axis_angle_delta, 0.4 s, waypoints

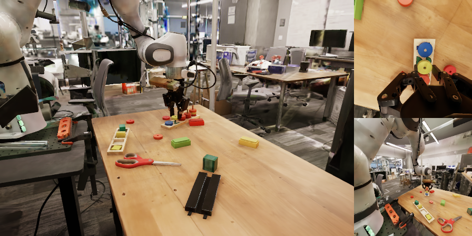R 582 38 43, 0 1 -100, -55 83 1, 36. Camera 329 -934 389, 24 91 -34, 97 -26 0

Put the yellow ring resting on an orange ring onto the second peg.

position: 0.4 0.0 -1.4; rotation: -0.65 -0.20 0.73 0.2; gripper: 2.4
